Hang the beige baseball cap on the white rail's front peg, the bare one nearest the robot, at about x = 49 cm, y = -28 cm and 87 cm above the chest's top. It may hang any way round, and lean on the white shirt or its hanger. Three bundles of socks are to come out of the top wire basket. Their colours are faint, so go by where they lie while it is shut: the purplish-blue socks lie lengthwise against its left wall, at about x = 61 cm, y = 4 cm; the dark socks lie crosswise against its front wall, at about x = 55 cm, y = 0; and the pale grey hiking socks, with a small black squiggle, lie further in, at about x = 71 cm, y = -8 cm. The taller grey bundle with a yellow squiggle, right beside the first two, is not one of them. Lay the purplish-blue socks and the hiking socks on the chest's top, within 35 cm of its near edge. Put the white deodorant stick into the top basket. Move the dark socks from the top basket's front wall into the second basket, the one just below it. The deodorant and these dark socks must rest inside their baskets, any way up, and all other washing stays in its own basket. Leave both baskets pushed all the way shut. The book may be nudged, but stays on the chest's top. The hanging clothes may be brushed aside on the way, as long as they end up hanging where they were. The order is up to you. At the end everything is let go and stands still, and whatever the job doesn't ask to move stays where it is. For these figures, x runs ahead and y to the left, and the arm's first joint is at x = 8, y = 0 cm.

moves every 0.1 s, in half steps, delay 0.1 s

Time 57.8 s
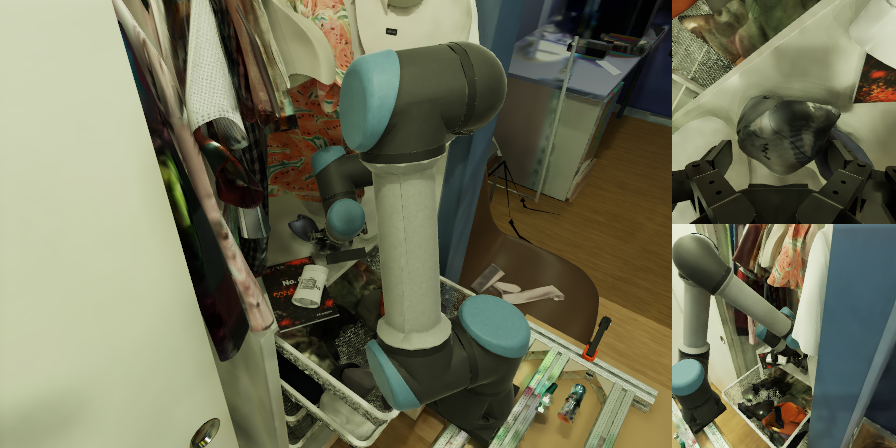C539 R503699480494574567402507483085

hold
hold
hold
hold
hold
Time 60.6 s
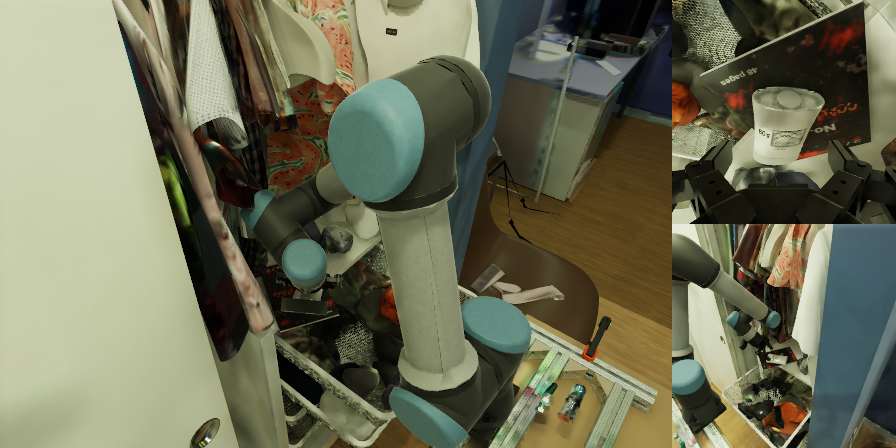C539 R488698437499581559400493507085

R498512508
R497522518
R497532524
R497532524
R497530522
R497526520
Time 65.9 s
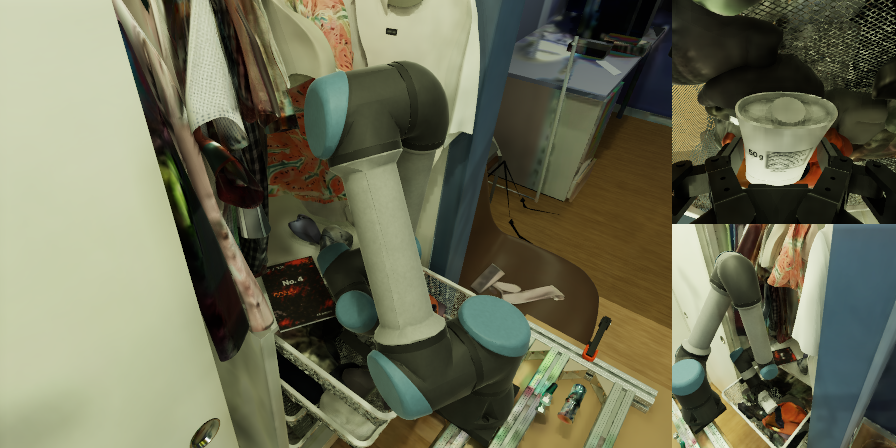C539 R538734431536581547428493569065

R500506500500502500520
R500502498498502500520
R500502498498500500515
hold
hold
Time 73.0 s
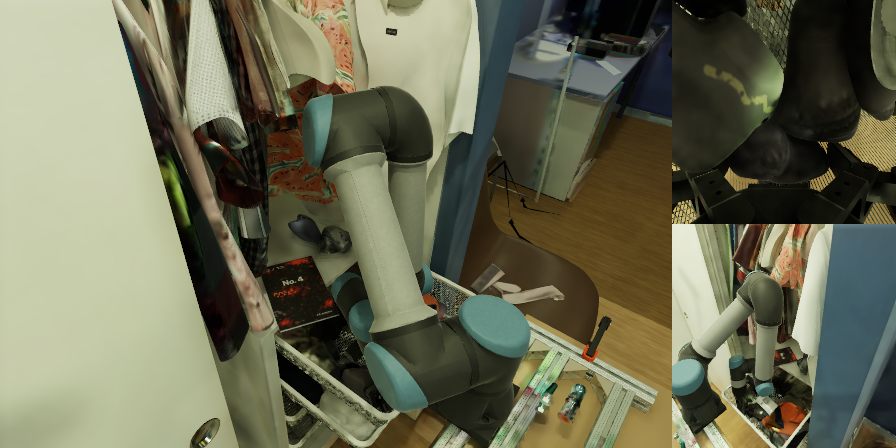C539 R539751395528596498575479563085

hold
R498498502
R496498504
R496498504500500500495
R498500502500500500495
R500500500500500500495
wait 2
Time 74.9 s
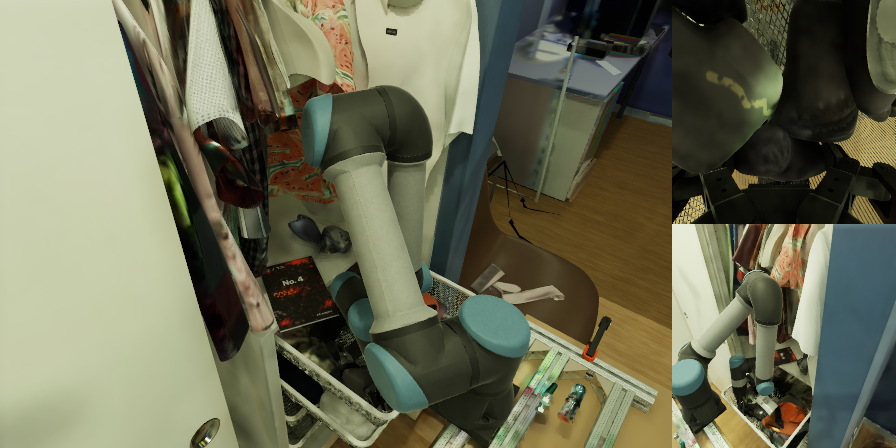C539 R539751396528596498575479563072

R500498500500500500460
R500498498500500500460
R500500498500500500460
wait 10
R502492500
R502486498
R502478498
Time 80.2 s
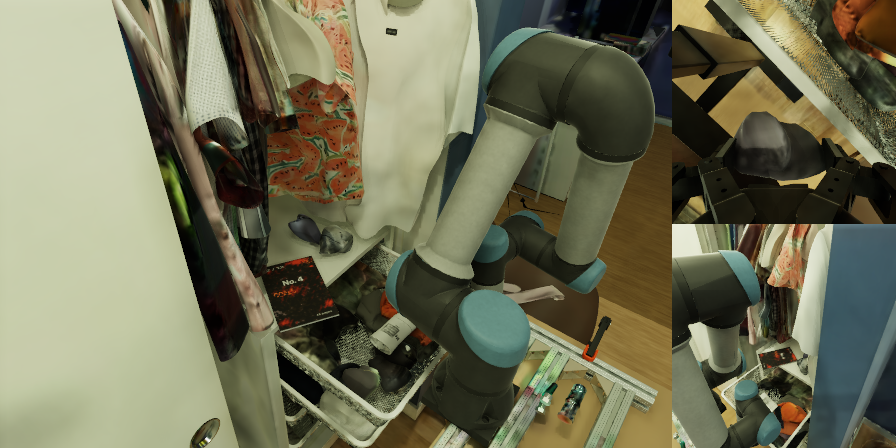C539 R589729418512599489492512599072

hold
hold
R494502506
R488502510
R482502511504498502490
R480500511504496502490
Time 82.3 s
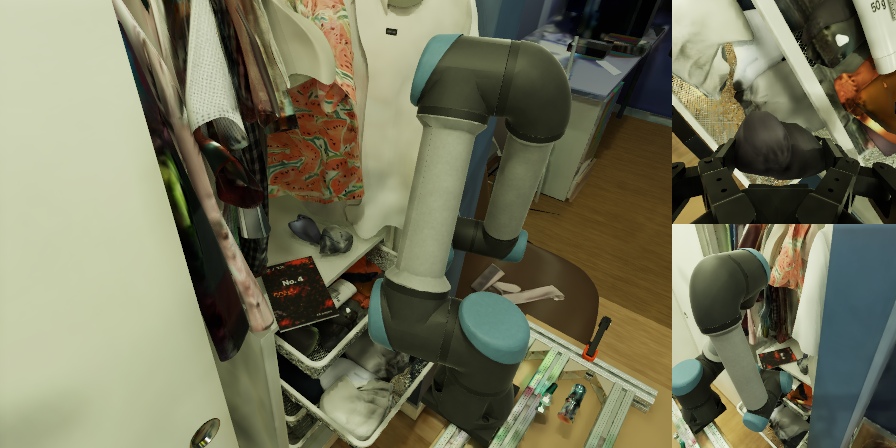C539 R540734443484595526473470592072

R405508545517496524490
R421506540513498520490
R431506534511498518490
R447504527508498514490
R455504519506500512490
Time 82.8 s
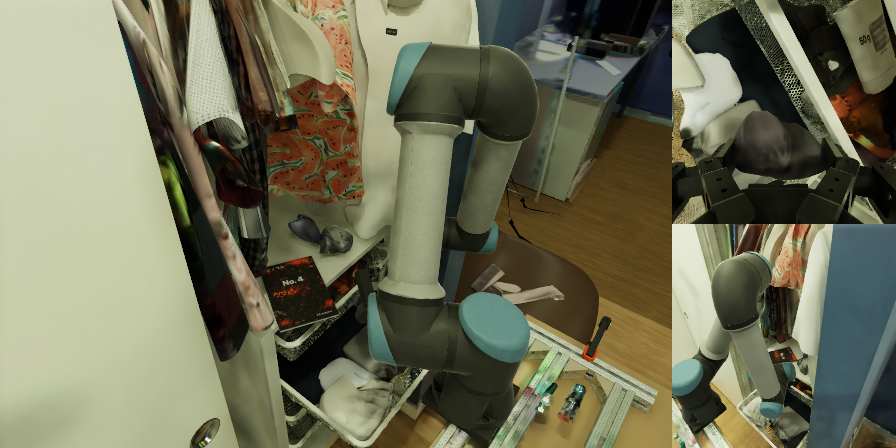C539 R522736453468588536477456587072

R472502513504500508490
R480502507502500506490
R490500504
R492500502
R496500502
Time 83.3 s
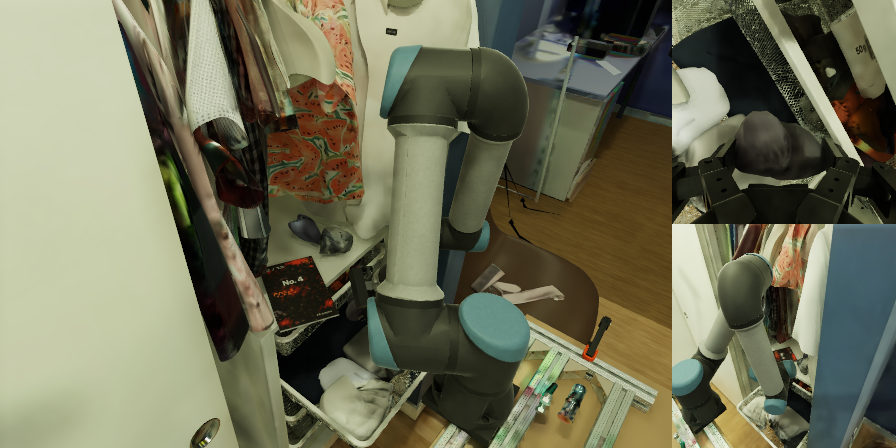C539 R517736455464585538480453586072

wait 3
R496500502
R496500502
R496500502
R496500502
R496500502
R496500502
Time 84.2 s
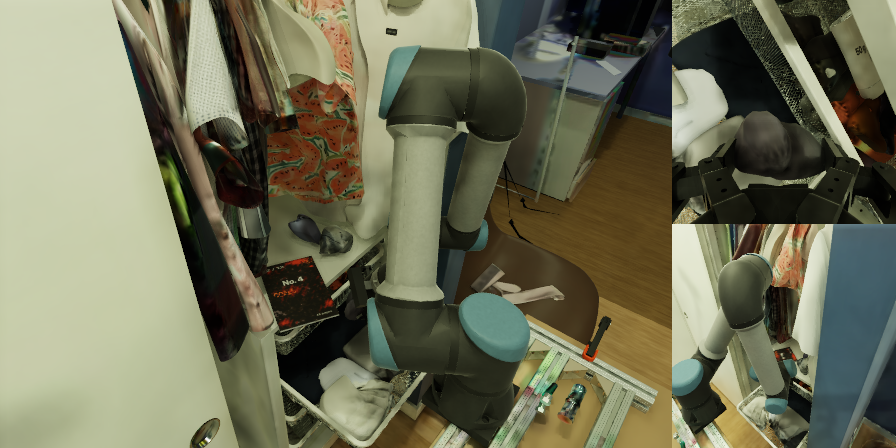C539 R516736456464585538480453586072

R496500502
R496500502
R496500502
R496500502
R496500502
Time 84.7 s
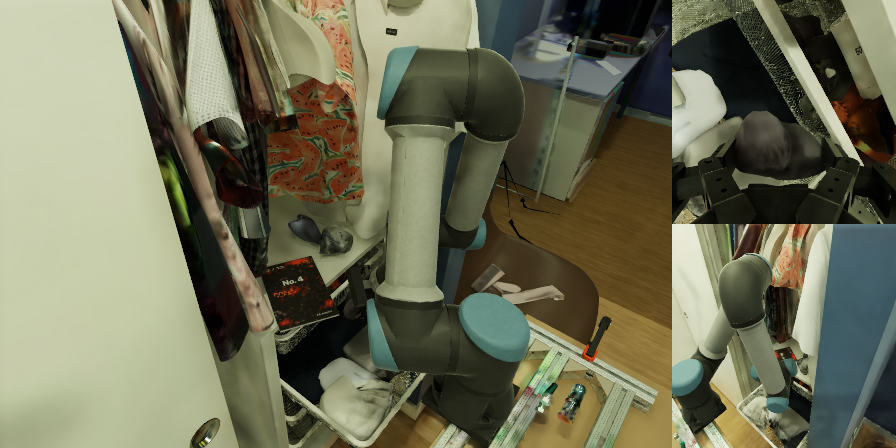C539 R515736456464585538480453586072

R496498502
R496500502
R500500500
hold
hold
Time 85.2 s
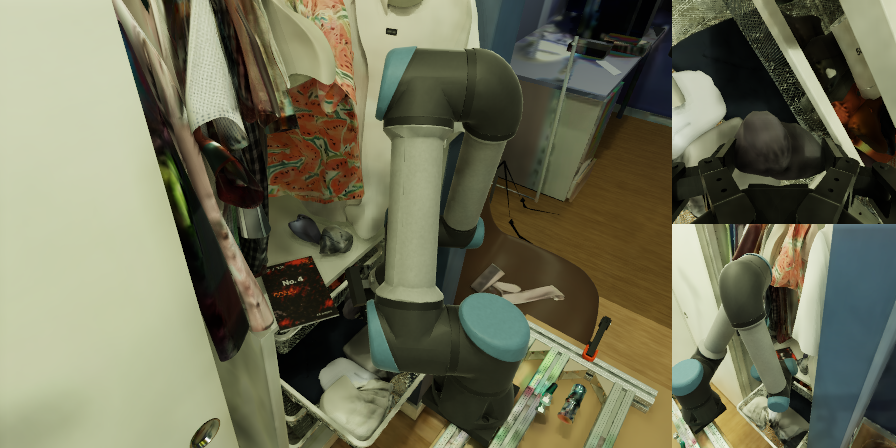C539 R515736456464585538480453586072

hold
hold
R512504488
R523508475
R531528469500500494490
R531546473502500486490
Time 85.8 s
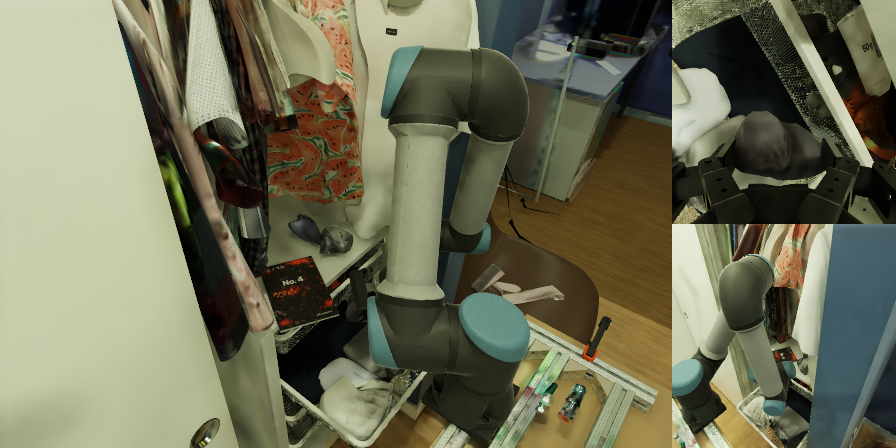C539 R517737454464585538479453586072

R524574491501520482490
R516590502499540482490
R498582498494564498490
R490562484492572514490
R477548467489576532490
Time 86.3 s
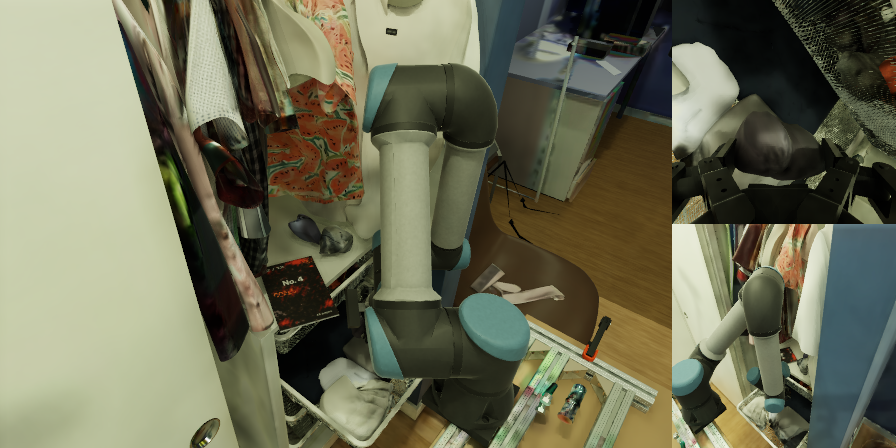C539 R521753452482588545500455589072

R469548459487572538490
R455548451483564542490
R449550451483556544490
R451552461485540536490
R459554473487528526490
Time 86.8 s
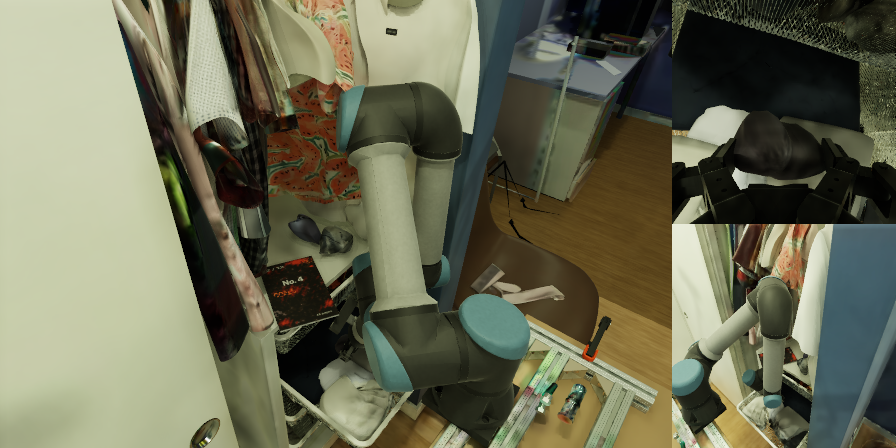C539 R511764443478587544556474578072

R470552491492512512490
R480550501496504504490
R488542508
R492534506
R496520502
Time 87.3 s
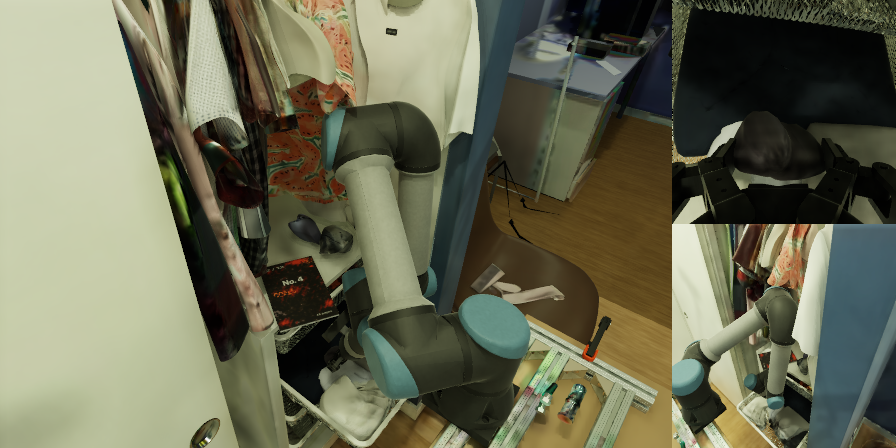C539 R505775442475587542564482575072

R500508500
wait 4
R502504498
R502506498
R502506500
R500506500
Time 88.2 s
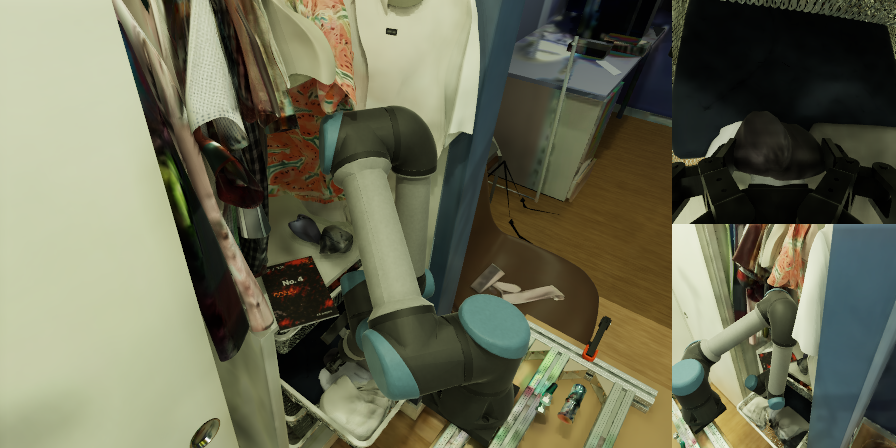C539 R505777442475587542564482575072

R500506500
R500506500
R500506500
R500506500
R500506500
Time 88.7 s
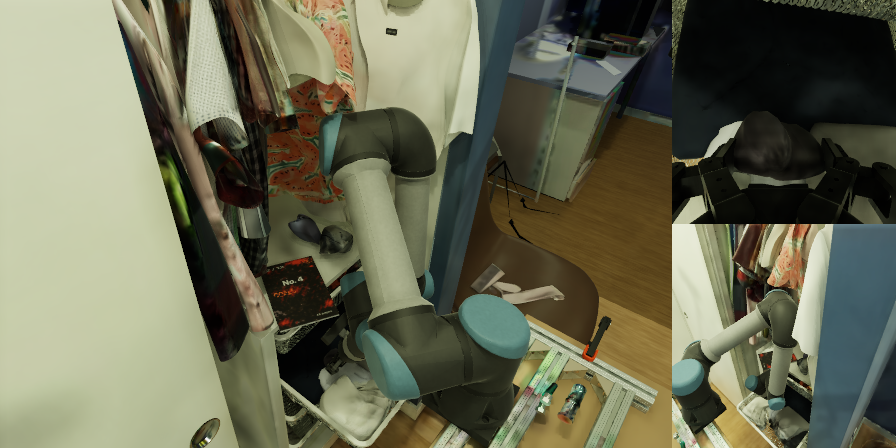C539 R505778443475587542564482574072

R502506500
R502506500
R500506500
R500506500
R500506500
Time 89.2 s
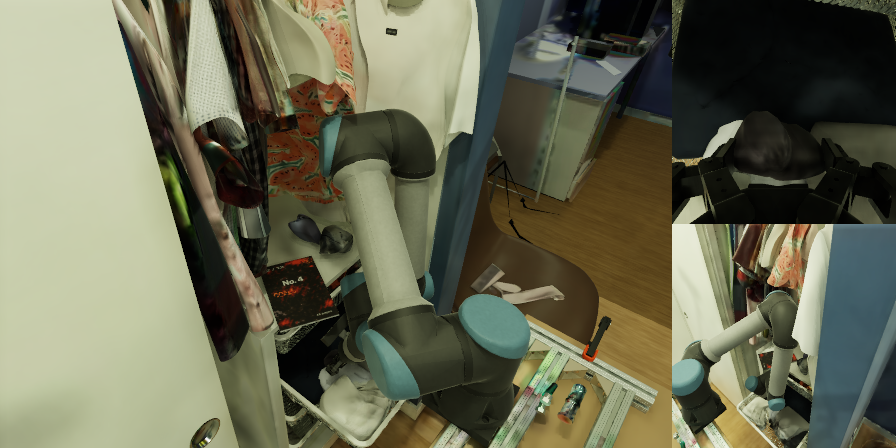C539 R505779443475587542564482574072

R500506500
R500506500
R500508500
R500506500
R500506500
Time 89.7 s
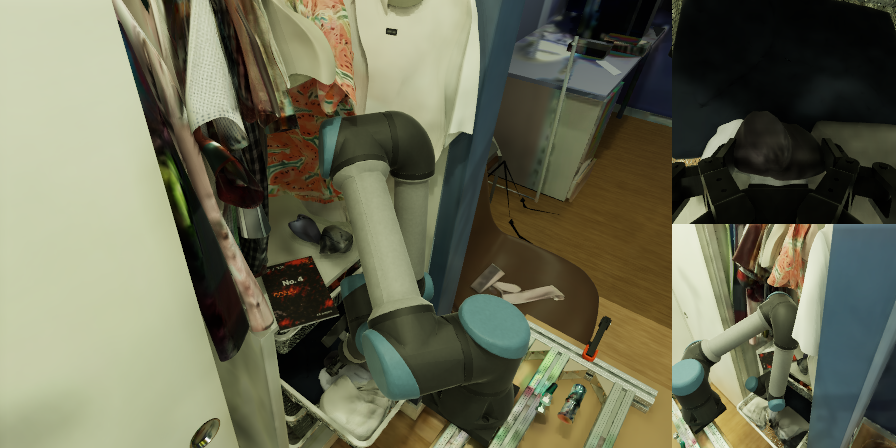C539 R505780443475587542564482574072

R500506500
R500508500
R498506500
R500506500
R500506500
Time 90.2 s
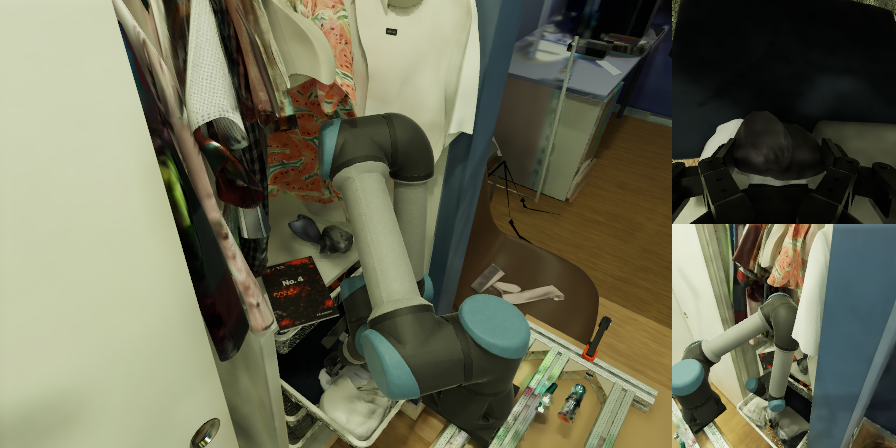C539 R505782443475587542564482574072

R500506500
R498506500
R500506500
R500508500
R500506500
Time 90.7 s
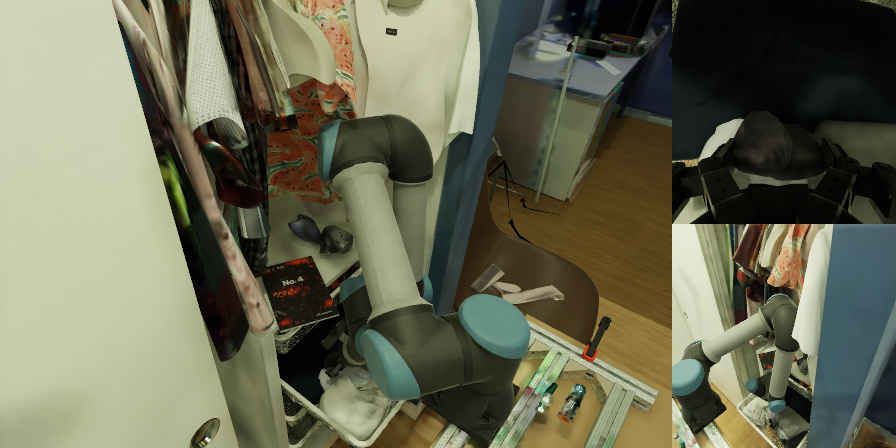C539 R505783443475587542564482574072

R500506500
R500504500500500500514
R500502500500500500513
R500502500500500502513
R500500498500500500509
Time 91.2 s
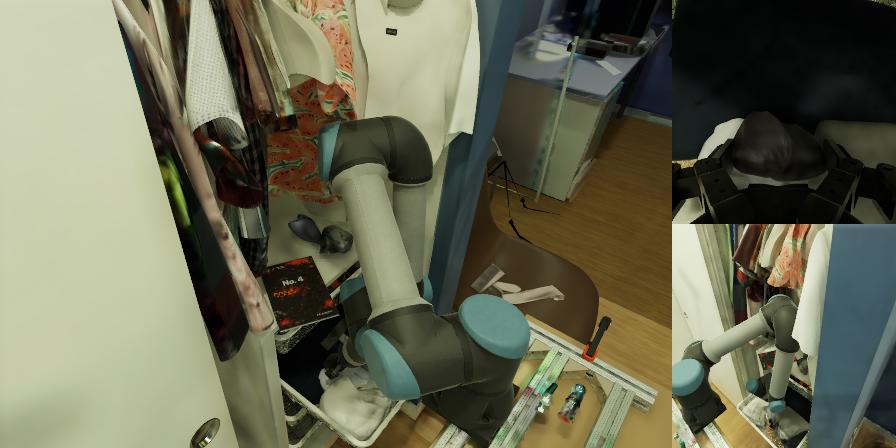C539 R505783443475587542564483574084

hold
hold
hold
hold
hold
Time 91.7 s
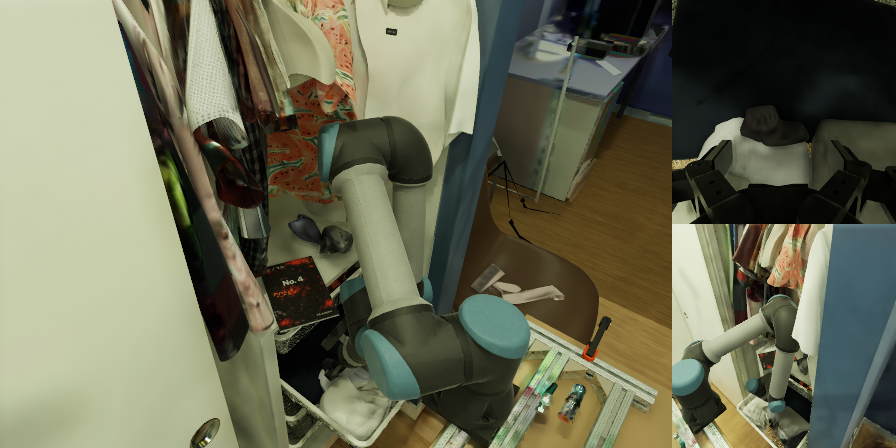C539 R505783443475587542564482574085

hold
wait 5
R506480492
R512460484
R521442469500502498460
R525438459500502494460
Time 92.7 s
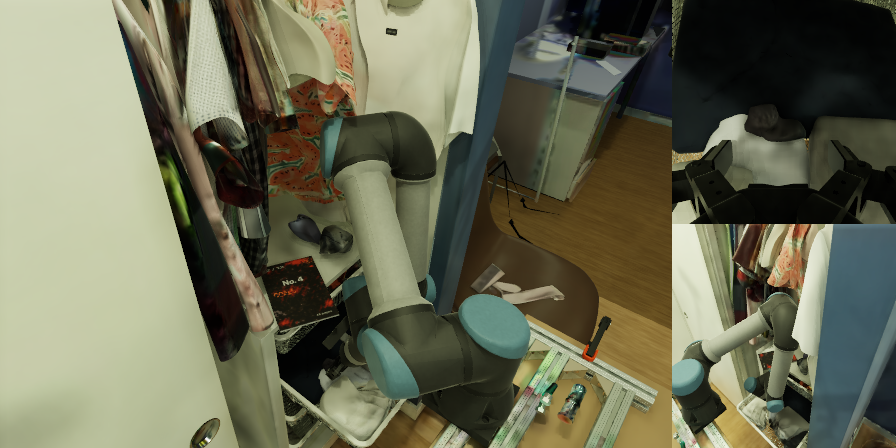C539 R506779440475587542564482574084

R538440429499504482460
R547446407499506472460
R557456386495510466460
R559462382493510464460
R567474380487510464466
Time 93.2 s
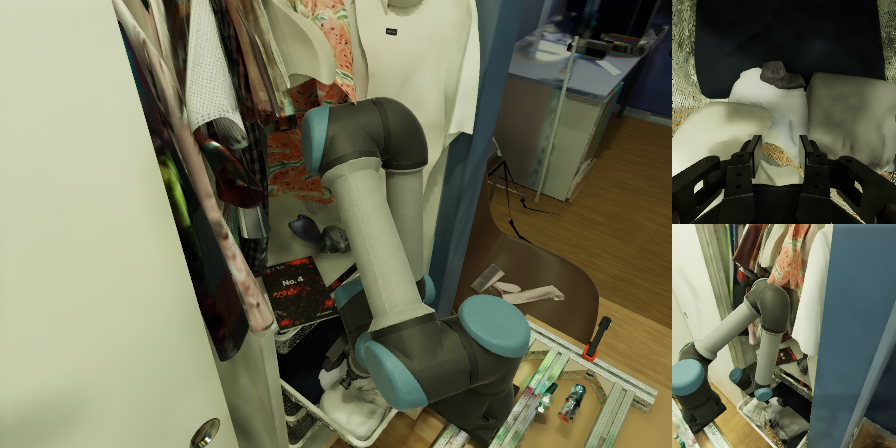C539 R516767421493591541564472572026

R571484380485510464481
R575498382483510466500
R577504382481510465500
R563526408483510472500
R548542429487508478500
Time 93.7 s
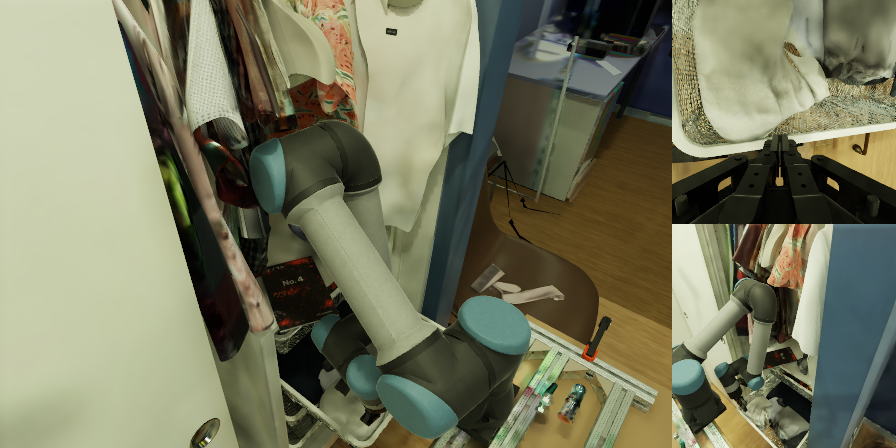C539 R533765394522593529561464571001

R523556465492504488499
R508556484496500494499
R500546500
R500534500
R502516500
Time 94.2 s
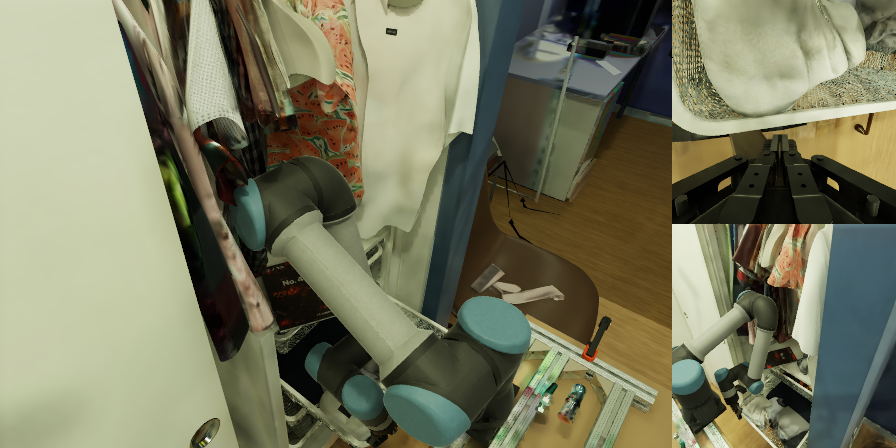C539 R537775388530592524559462571001

R500508500
hold
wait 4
R496500502
R492500508
R488500514502500504499
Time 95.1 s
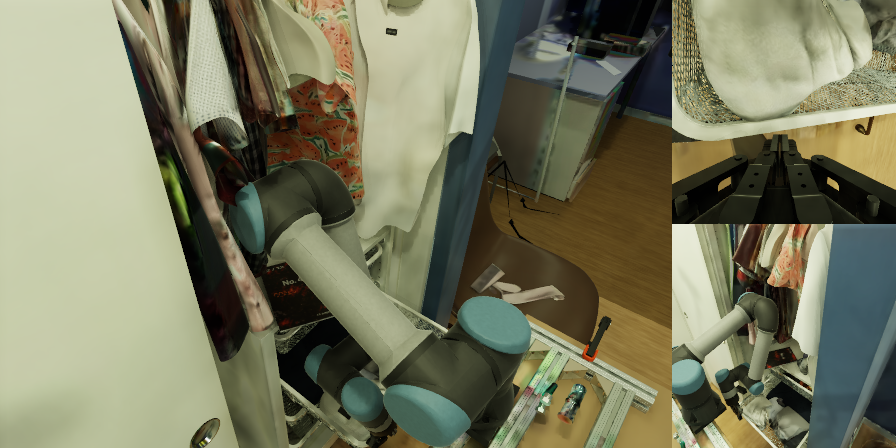C539 R536777388530592524559462571001

R486500518506498506499
R481500521508496508499
R479500525508496508499
R475500531510494512499
R473498533510494514499
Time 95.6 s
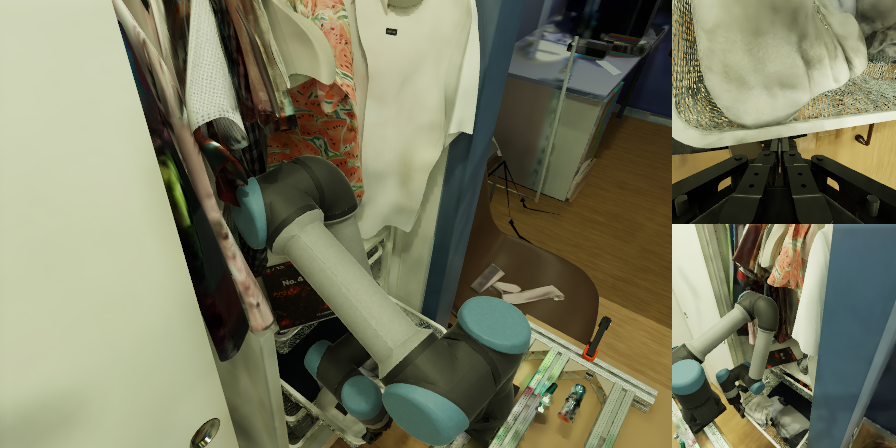C539 R533777392525593528560462571001

R465498541514492516499
R459498549515492520499
R448500561519488525499
R442498568521486529499
R432498574525484531499
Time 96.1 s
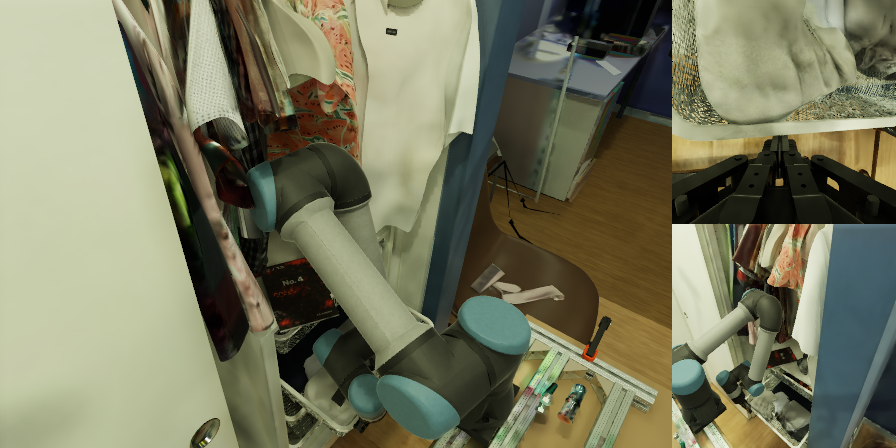C539 R524777402508591540560464571001

R428496578525486535499
R424498578525486535499
R426498574523486535499
R424500570523484535499
R424498568521486535499
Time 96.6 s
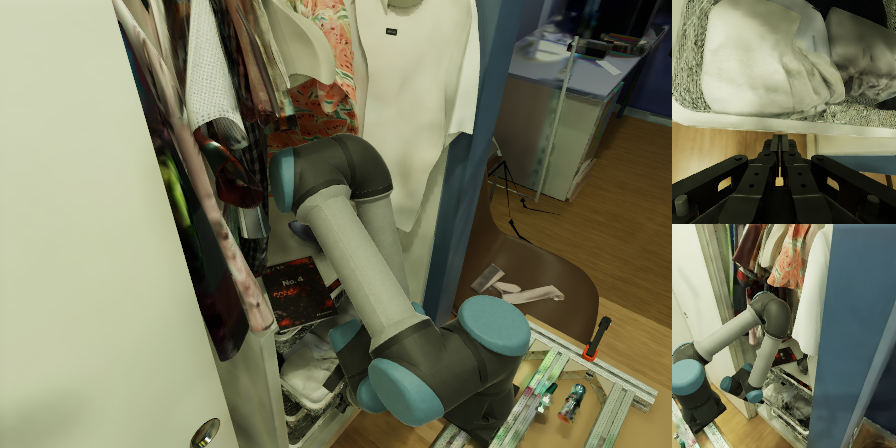C539 R508777419480581555561466572001

R428498560519488533499
R434498554517490528499
R447500543513492524499
R455500537511492520499
R469500525508494514499
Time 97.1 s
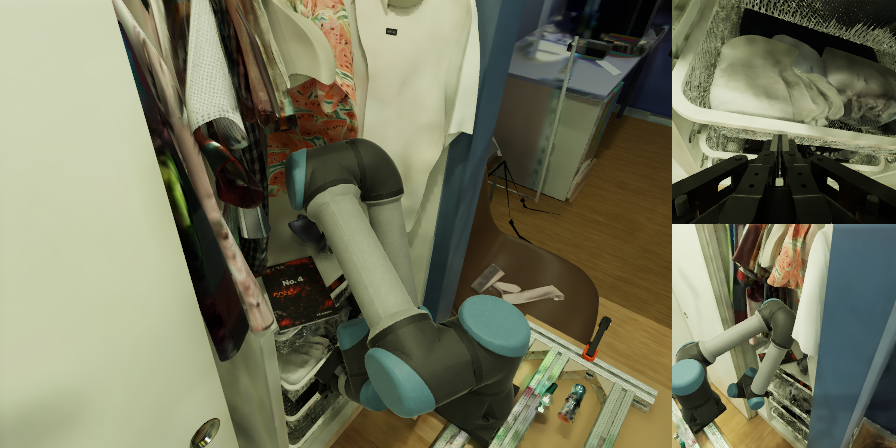C539 R493777431458566562562471573001

R475500519506496510499
R488498510504498506499
R494498504
hold
hold
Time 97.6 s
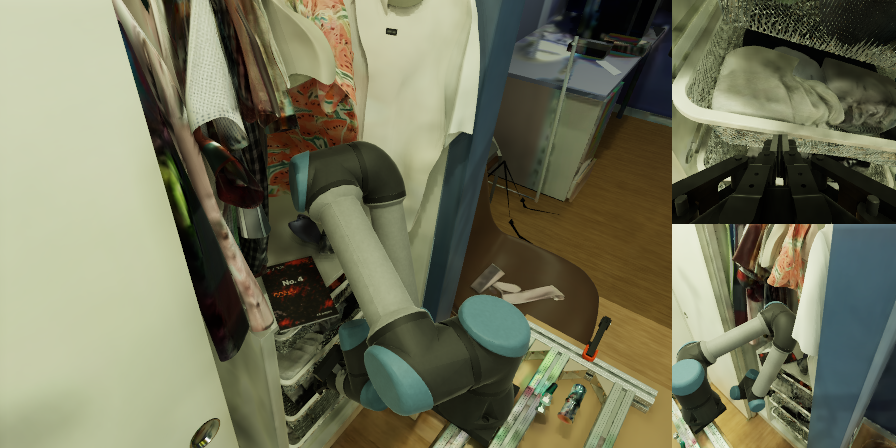C539 R490777434452561564562472573001

hold
R498500502
R496500502
R496500502
R496500504
R496498506
R494498506
R494498506
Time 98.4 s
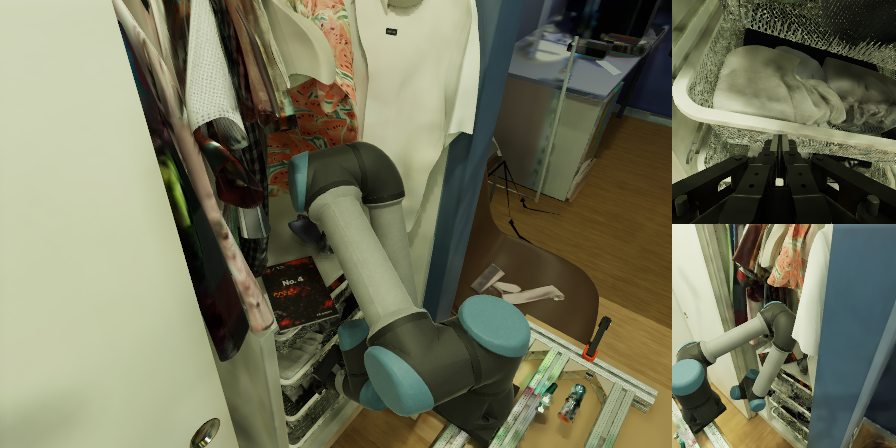C539 R489777434452561563562472573001

R494498506
R494498508
R494496508
R494496508
R494496508
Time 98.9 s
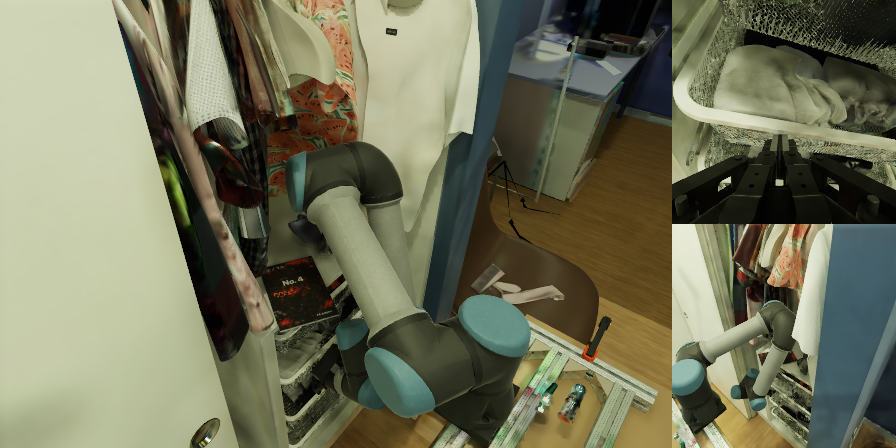C539 R489778434452561563562472574001

R500500500
R500500500500500500499
hold
R498498504
R498498504
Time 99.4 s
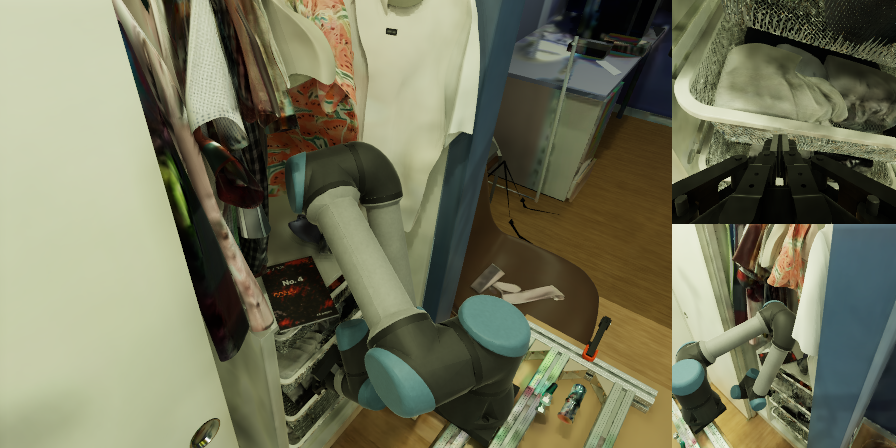C539 R489778434452561563562472574001

R498498504
hold
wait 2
R514492486
R529486473
R541470455492504490540
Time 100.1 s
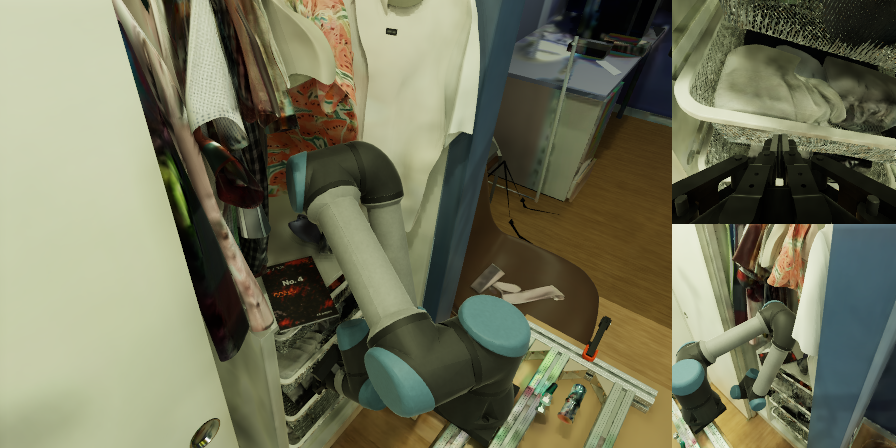C539 R490777433452561563562472573001

R545462449484506484540
R541456451483508480540
R537462457483508482540
R525472469488506486540
R521480477490504490540
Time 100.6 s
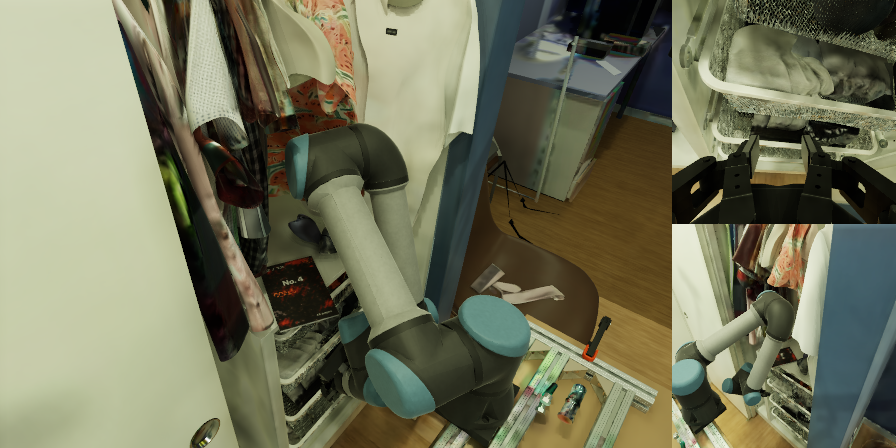C539 R499769423464573558562472573045

R510492486496502494533
R506496492498500498521
R502500496500500500509
hold
hold
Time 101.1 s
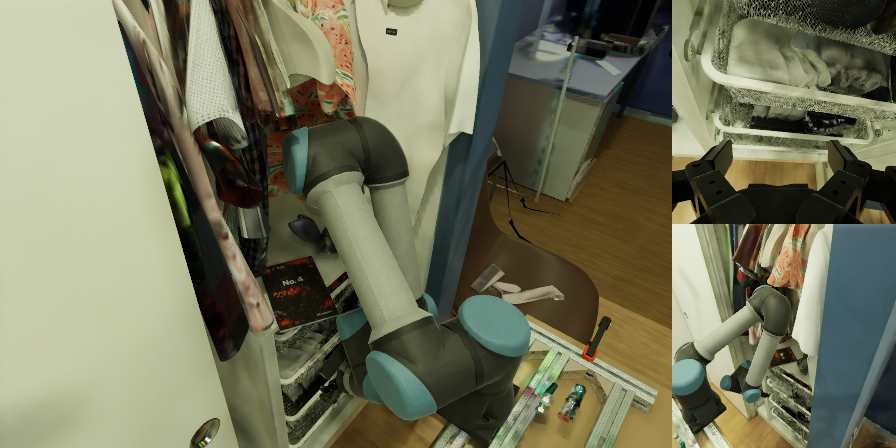C539 R501767421467575557562472573085

hold
hold
hold
hold
hold
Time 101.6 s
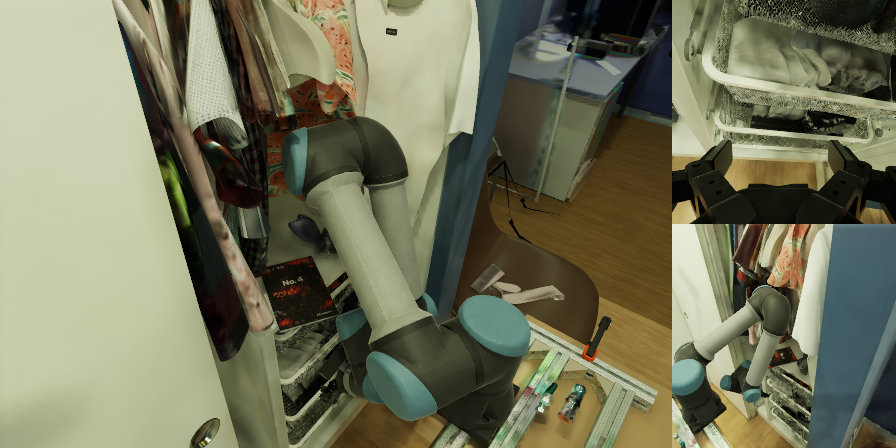C539 R501767421467575557562472573085

hold
hold
hold
hold
hold
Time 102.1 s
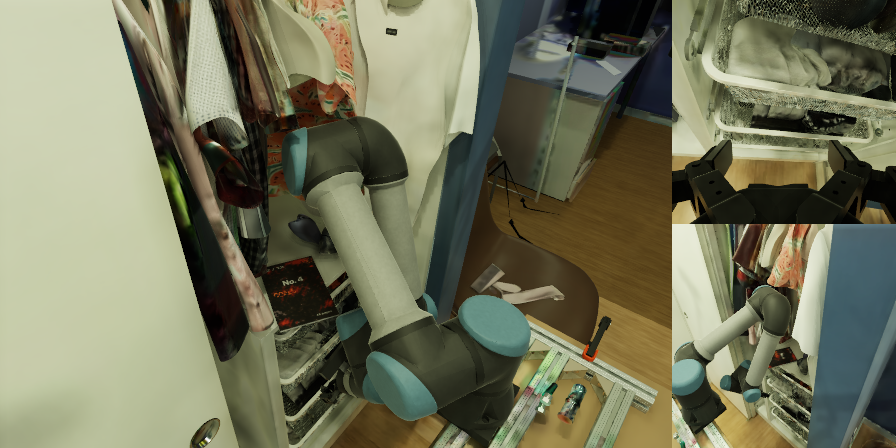C539 R501767421467575557562472573085

hold
hold
hold
hold
hold
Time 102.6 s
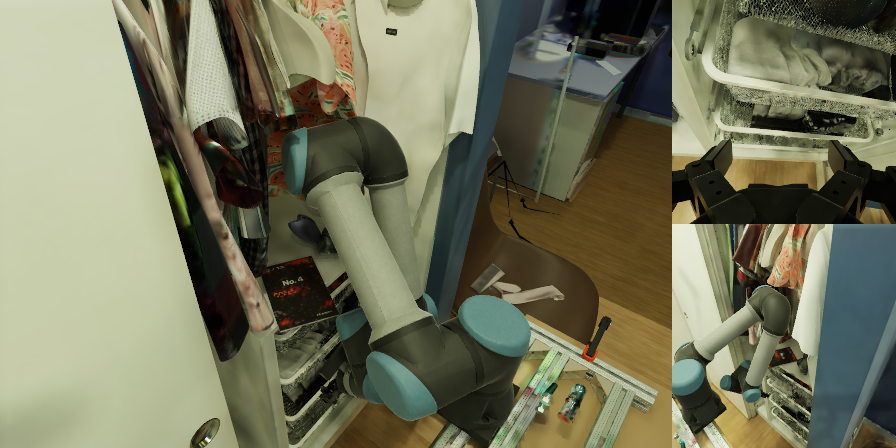C539 R501767421467575557562472573085

done
